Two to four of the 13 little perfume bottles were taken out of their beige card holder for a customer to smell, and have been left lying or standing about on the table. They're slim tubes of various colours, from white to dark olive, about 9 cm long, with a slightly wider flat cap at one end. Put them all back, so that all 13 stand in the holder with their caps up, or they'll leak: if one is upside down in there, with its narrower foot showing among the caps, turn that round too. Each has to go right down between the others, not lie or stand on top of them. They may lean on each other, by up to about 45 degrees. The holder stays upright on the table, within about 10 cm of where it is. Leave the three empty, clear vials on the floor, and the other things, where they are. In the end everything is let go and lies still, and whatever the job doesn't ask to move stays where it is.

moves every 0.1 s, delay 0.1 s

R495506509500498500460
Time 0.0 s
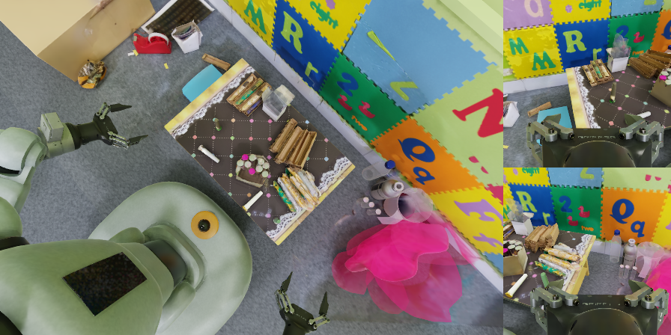C580 R541699208540557571587501451102e433659109 L420697321568559544552504415102e333665205

R490511518500497500460
R485517528500493500460e519496488
R482520534501490500465e529495484
R478524535500485500477
R478524535500483500488
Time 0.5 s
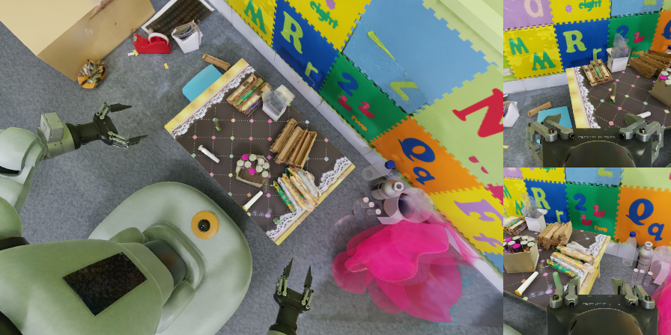C580 R536706220533557576592500461046e440659105 L420697321568559544552504415102e333665205

R480522534500482499500
R480522534500482499500
R483521531500485499500
R485518528500488499500
R488513522500492500500
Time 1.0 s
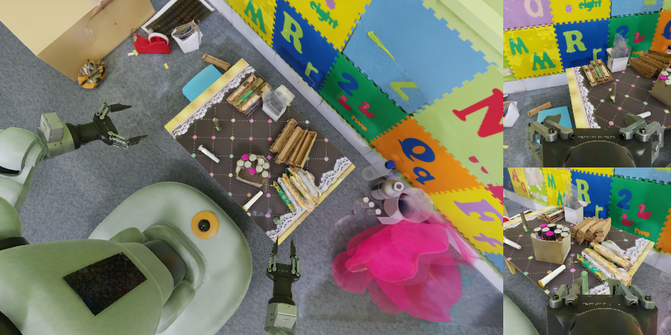C580 R526716236511556582599498488039e458663104 L420697321568559544552504415102e333665205

R491510517500495500500e518506504
R496506509e511502501
R499503503
hold
hold
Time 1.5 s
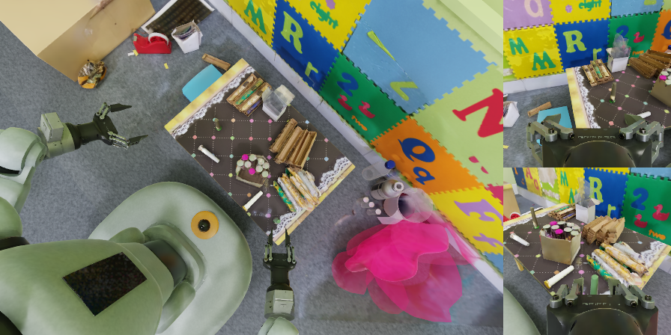C580 R523720241506556582600498494039e464665106 L420697321568559544552504415102e333665205

hold
R500506505
R500511509501500499500
R499510508
R499509507
R501508507
R501508507
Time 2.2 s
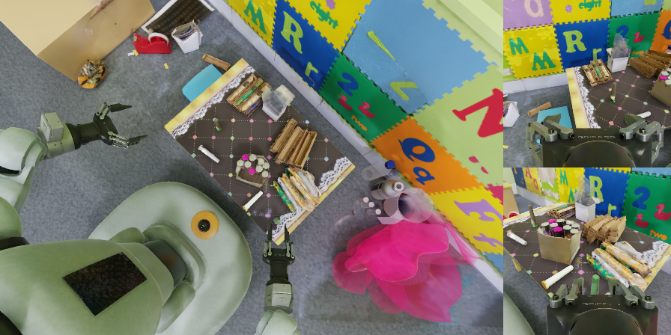C580 R523724245507556583600497494039e465668108 L420697321568559544552504415102e333665205

R501506506
R500504504
R500504503
R500505503
R501505504
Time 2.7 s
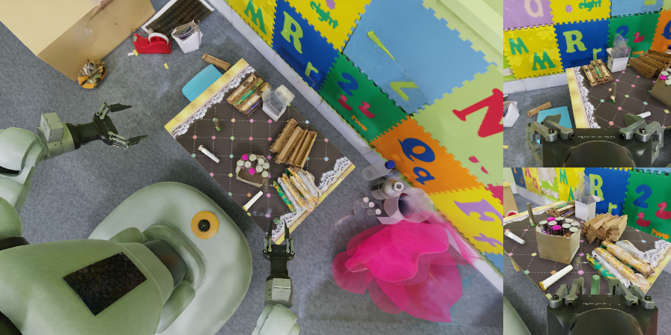C580 R523726247506556583600497494039e466670110 L420697321568559544552504415102e333665205

R501504504
R500502503500500500468
R500502501500500500468
R500501500500500500477
R500501500500500500493
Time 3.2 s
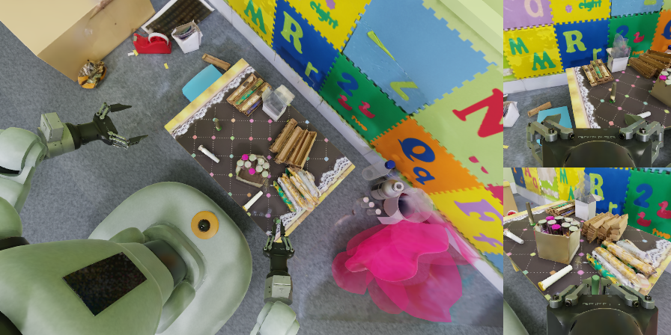C580 R523727248506556583600497494015e467671111 L420697321568559544552504415102e333665205

R500501500500500500493
R500501500500500500493
R499491501 L511500494501503499460
R498480502 L522501487502506497460
R494472508503502503490 L537502477505514494460e482487510
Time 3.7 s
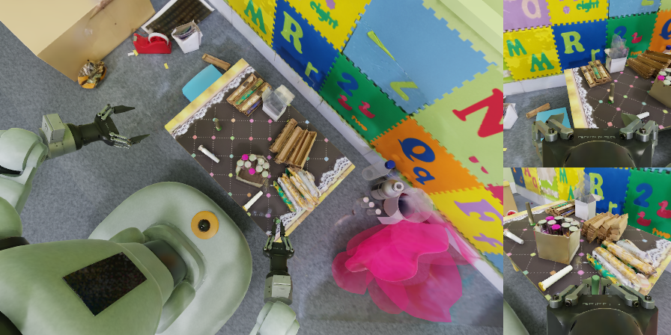C580 R523727248506556583600497494015e467671111 L421697321568558544551504414093e333665205

R491472512505503506490 L546502472506519493464e476486520
R488475515508507512490 L551508466506523493475
R489475515511510516490 L554506465508525491486
R489476516513512520490 L555506465508526490500
R489477514514512521490e468507514 L555506466508526490500
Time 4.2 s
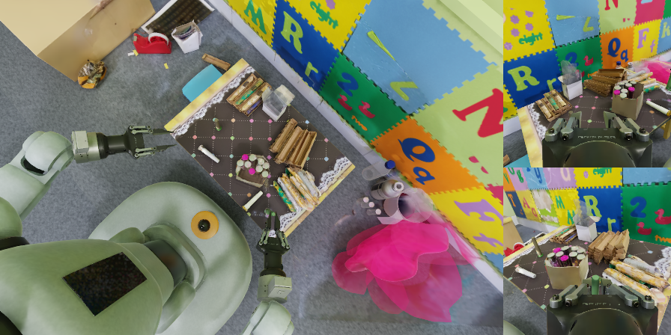C580 R518715254505548588598515486015e459674115 L444697307587543524521512403037e327663215

R489476514514513521490e470503511 L556505466508526490500
R488478514513512522490 L556505466508525490500
R485478515514512522490 L551504470508525490500
R488477515514513522490e468498512 L547504472508526490500e528526557
R487477514513512520490e476495506 L539505479508523491500
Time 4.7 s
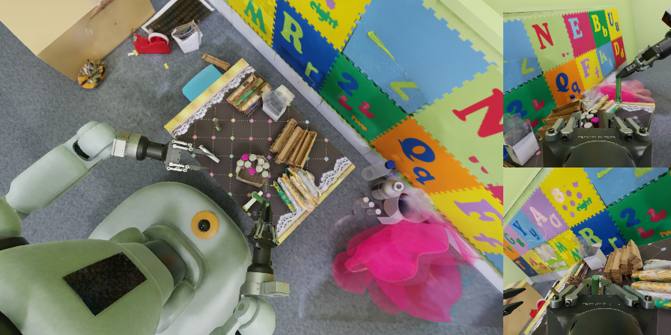C580 R512704262511528595579555474015e441677123 L471698289596525486479527406036e333676238

R485478514511509517490 L533505481508521492500
R487482512508506513490 L524504486505514495500
R491484510505504508490e498497497 L519503491503509498500
R495491505503502503490e508497490 L510502495501504499500
R495496502 L504500499
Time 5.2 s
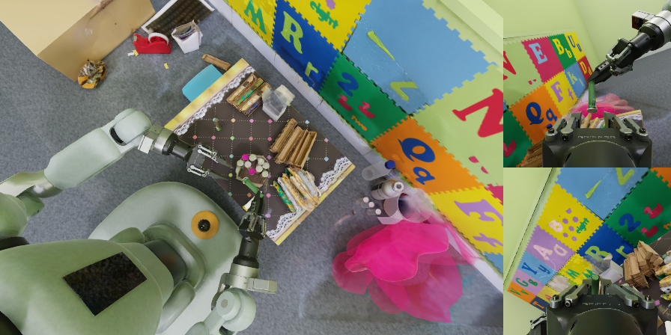C580 R507695268521517596556579474015e431675127 L486700281590517459456540420036e346684257

R498499500
hold
hold
L508504495
L514506492501500501500
L512503493
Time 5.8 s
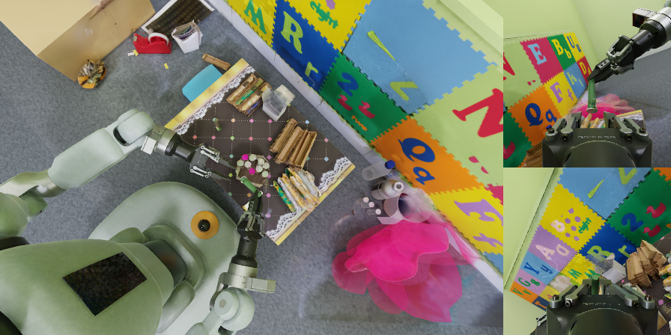C580 R506694269520516597556579476015e433675125 L489701279589517459455541420036e348685258

L511500496
L511500496
L511501495
L508502496
L505501498
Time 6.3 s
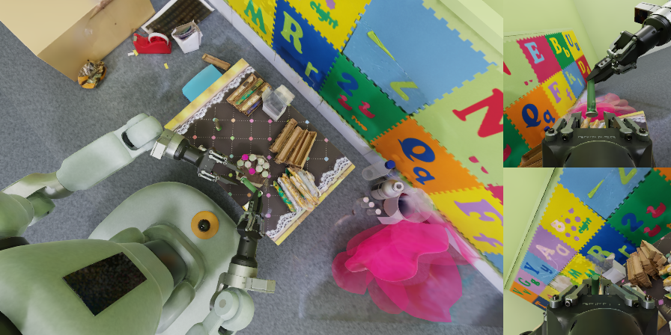C580 R506694269520516597556579476015e433675125 L494702277589518459455541421036e352687257

L505500498
L506501498
L506501497
L505501498
L504500499500500500473
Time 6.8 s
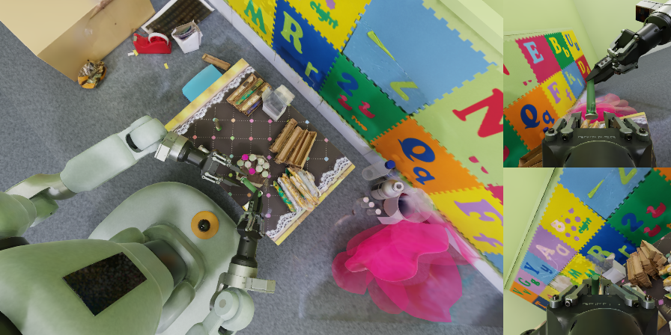C580 R506694269520515597556579476015e433675125 L496702276589518459455541421036e353688257

L503500499500500500473
L502500500500500500481
L501500500500500500491
L501501500500500500491
L501501500500500500491
R500499500500500500518
R500499500500500500518
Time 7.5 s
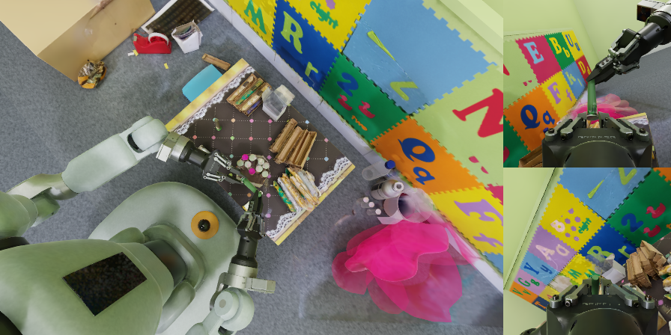C580 R506694269520516597556579475015e433675125 L497702275589518459455541421019e354689257

R500499500500500500515
R500501500500500500505
hold
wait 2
R499500489 L500496500504501500490
R497498478 L500494500508503500490
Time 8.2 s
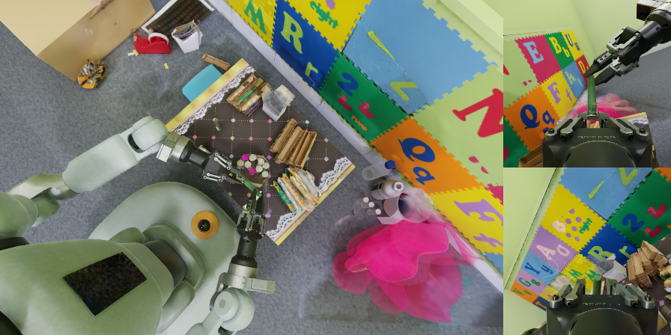C580 R506693268520515597556579476032e433674124 L497703275589518459455542421019e354688258

R505499463e513472460 L500491499517506501490
R512500456e521467453 L499492499523508502490
R514505458 L499488498526509501490
R514504465 L499489498528509501490
R513503474 L499489498528510501490
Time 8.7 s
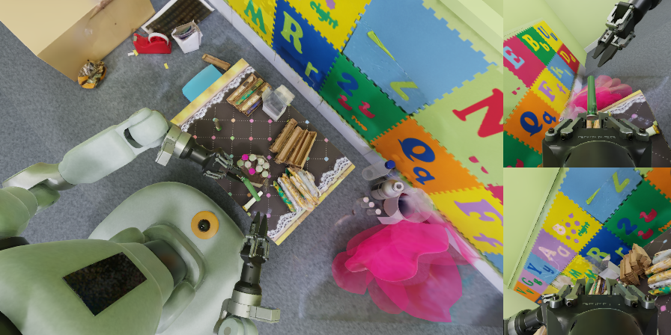C580 R509693252520514597556579477032e437663109 L497700276584536459446564445019e355687266

R510504481e509486486 L499489498528510501490
R506502490e510491489 L499490499528510502490
R502502496 L499490498527510502490
L499491502527510501490
L498494503528510501490
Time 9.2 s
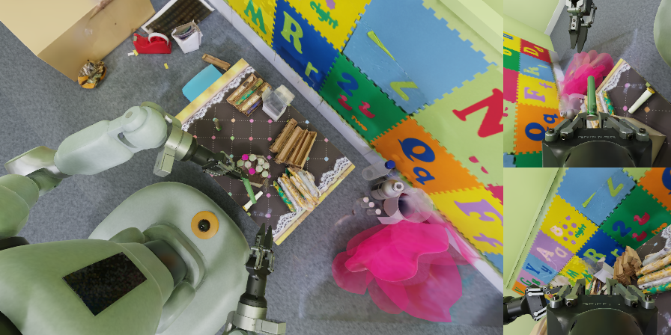C580 R512693246520515597556579476032e440658105 L497696276576557469438578491019e357683277

L498497504528510502490
L498499503527510502490
L498501505527510502490
Re505498497 L498502504527510502490
Re505498496 L498503503527510502490
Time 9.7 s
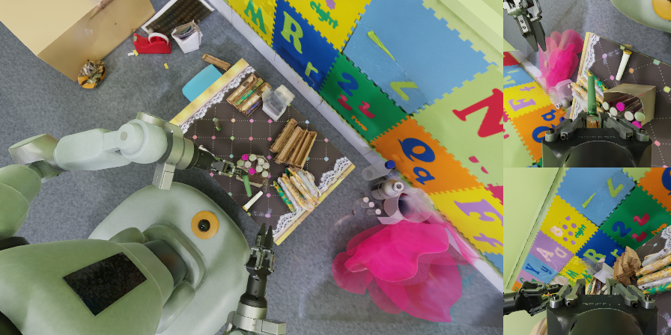C580 R512693245520515597556579476032e440658105 L496696280571569487438570534019e360681285

R498501500 L497504502527510502490e503488519
L497504502527509503490e502486521
L498504502527510503490
L498504501527510503490
L497505503527510503490
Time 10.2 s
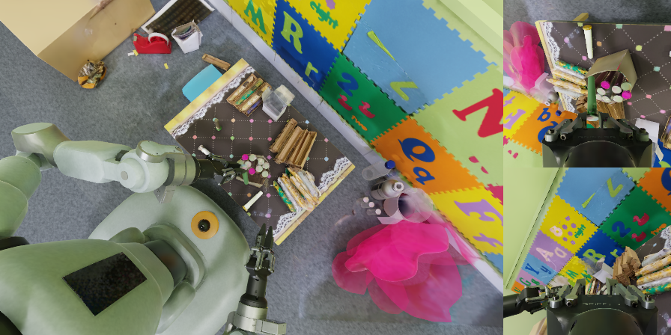C580 R512693245520515597557579476032e441657104 L496698284568572515445537575019e363676294

L497505500525509503490e502486519
L497504500523508502490e503484521
L498503499516507502490
L498503497509505502490
L499500500505502501490
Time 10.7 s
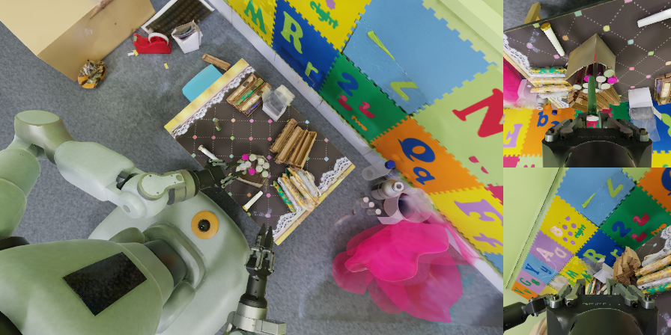C580 R512693245520515597557579476032e441657104 L495700285569565532455503589019e364672299

L498501500e501496505
Le501496505
hold
hold
hold
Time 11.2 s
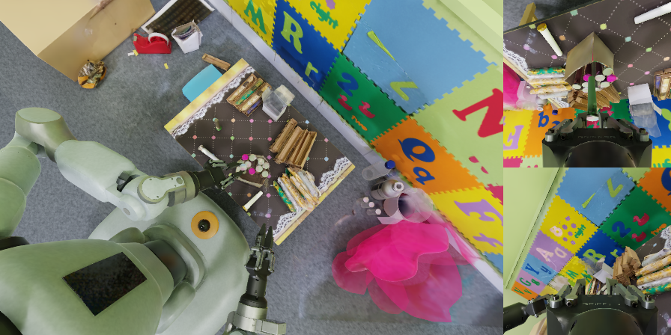C580 R512693245520515597557579476032e441657104 L495700285569564533456501590019e365671301

hold
hold
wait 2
L498503501499500501490
L497506502499500503490
L498517503
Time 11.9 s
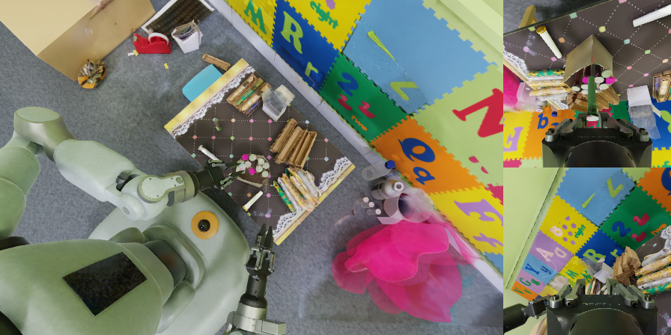C580 R512693245520515597557579476032e441657104 L494701285569565533456501590019e365671301

L500527503e497494505
L498536500e496494504
L499533500
L500527500
L499523500
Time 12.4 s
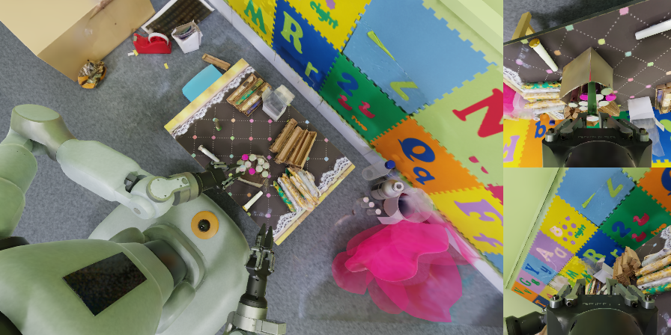C580 R512693245520515597557579476032e441657104 L494713286568566533456500590019e363669302

L499516500
L499513499
L500511499
L500511500
L500509500
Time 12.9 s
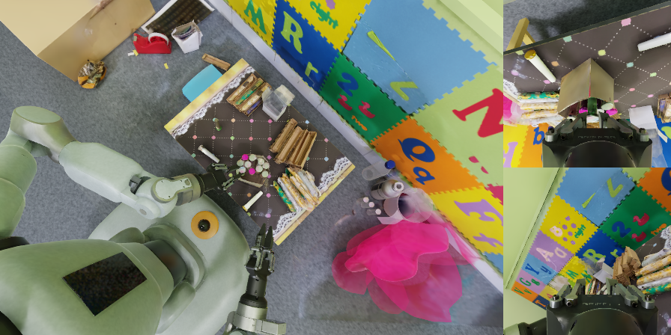C580 R512693245520515597557579476032e441657104 L494720286567566533456500590019e362670301

L500508499
L501508499
L501508499
L501506498
L501504498
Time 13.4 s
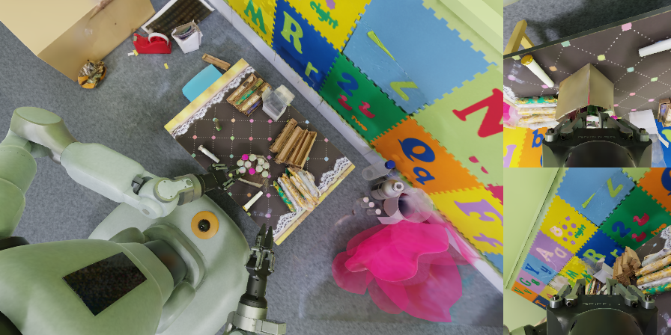C580 R512693245520515597557579476032e441657104 L494723286567566533456500590019e362670301

L501502498
hold
L501501498
hold
hold
hold
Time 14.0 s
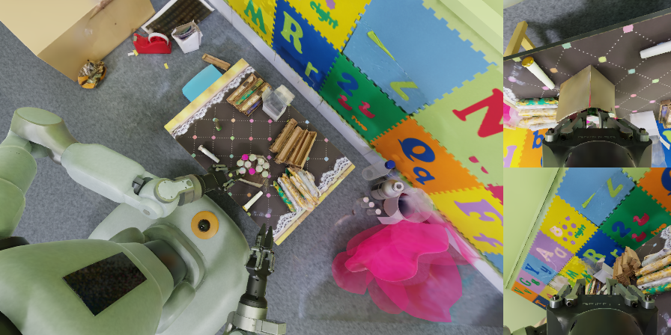C580 R512693245520515597556579476032e441657104 L494724286567566533456500590019e362670300

hold
L500500500500500500514
L500500500500500500508
L500500500500500500506
hold
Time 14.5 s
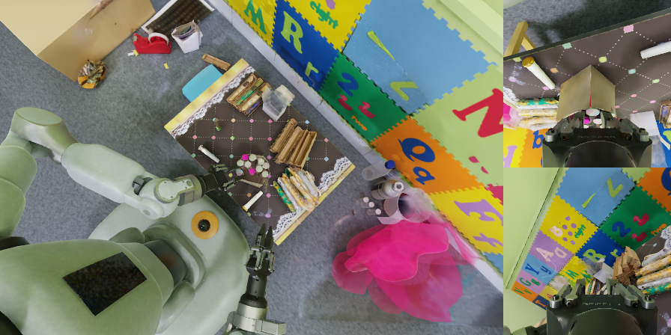C580 R512693245520515597556579476032e441657104 L494724286567566533456500590027e362670300

hold
hold
L497489499
L494479497
L486476514
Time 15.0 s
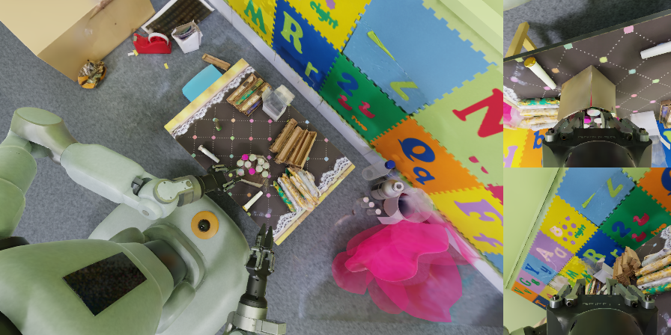C580 R512693245520515597556579476032e441657104 L493722285567567533456500590027e361668301

L478480531
L473486547501499500512
L473489548500499500512
L472493551500499502508
L472494551e469460503
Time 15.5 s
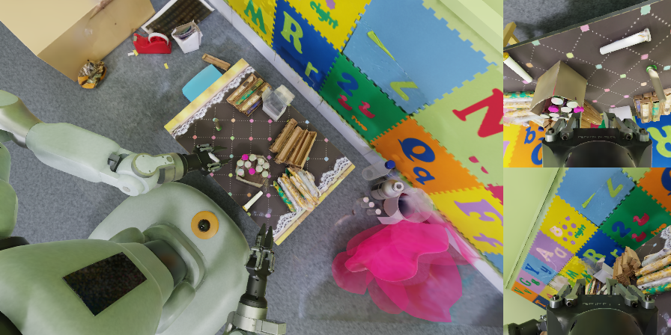C580 R512693245520515597556579476032e441657104 L482716301567568531457502590037e347653306

L474497550501499502500e473464500
L473502548501498503500
L478506539500498503500
L482508534
L487507524
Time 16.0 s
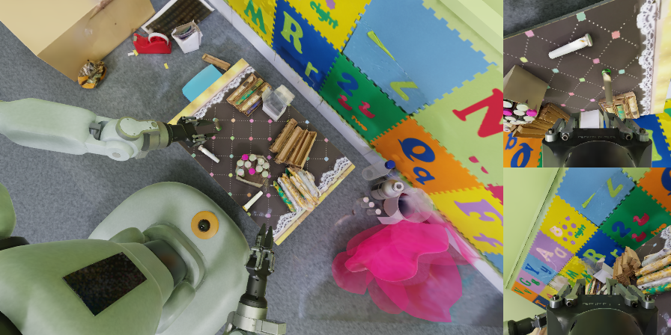C580 R512693245520515597556579476032e441657104 L470717321564570531456501590038e336637307

L489506519
L494503509
L497501505
L499500502
L499500502
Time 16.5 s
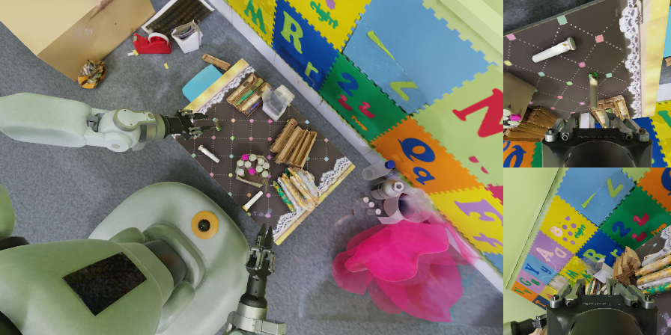C580 R512693245520515597556579476032e441657104 L467719326564570532455500589038e335634307

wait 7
L503505503
L506510506501501500500
L506508503
L505509501
L506509501
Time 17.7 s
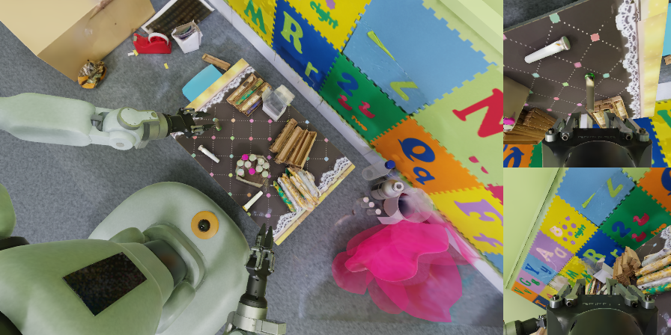C580 R512693245520515597556579476032e441657104 L468721329564570532456499590038e336636307

L505510501
L504507501
L503505500
L504504500
L504505499
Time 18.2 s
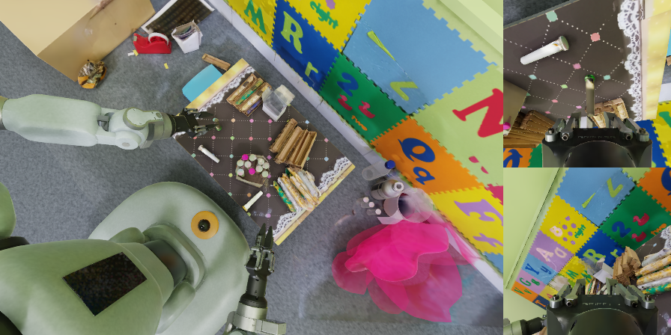C580 R512693245520515597556579476032e441657104 L470724330564570532456499590038e338639307

L504506499
L503506499
L503504499500500500469
L503502499500500500469
L502501499500500500478
